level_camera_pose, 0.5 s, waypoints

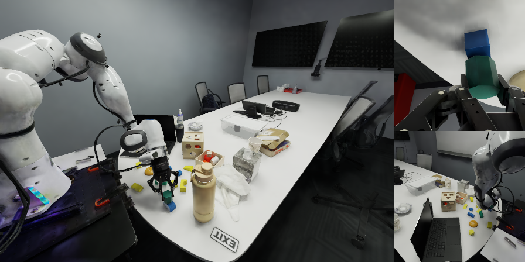R -134 519 416, 25 81 -53, 90 1 44, 38. Camera 584, -1 44 90, 100 1 0
R466630354525581447590501544038

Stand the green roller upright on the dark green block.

R466625356526581447590500544061
